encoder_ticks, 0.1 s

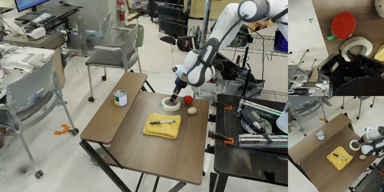R joints -31 49 10 -117 -1 184 -22, 603 -201 22, 34 -1 -94, 3 100 1, 29. Camera 393 1059 882, 25 -80 -55, -95 -30 0
1699,2609,2160,719,2031,4146,1797,29

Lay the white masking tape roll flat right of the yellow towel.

1701,2601,2158,709,2034,4149,1801,43
